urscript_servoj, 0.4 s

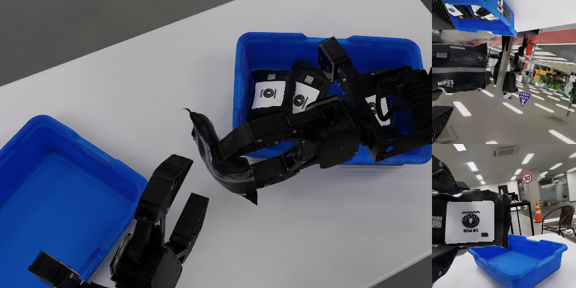R joints -27 -35 26 -70 -125 71 2, 430 -49 232, 14 98 -14, -15 -12 -98, 73. L joints 5 20 -19 -104 116 28 1, 444 -14 226, 67 -75 -2, 15 11 98, 99. Camera 214 66 810, 39 -18 -90, -42 -91 0
servoj([-0.4768, -0.6180, 0.4481, -1.2241, -2.1899, 1.2460, 0.0309]) # right
rq_move(77) # right
servoj([0.0862, 0.3567, -0.3304, -1.8106, 2.0295, 0.4944, 0.0251]) # left
rq_move(11) # left

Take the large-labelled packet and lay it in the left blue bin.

servoj([-0.4760, -0.6186, 0.4468, -1.2257, -2.1906, 1.2453, 0.0309]) # right
rq_move(178) # right
servoj([-0.0517, 0.2774, -0.3940, -1.6695, 2.0027, 0.5032, 0.0160]) # left
rq_move(23) # left
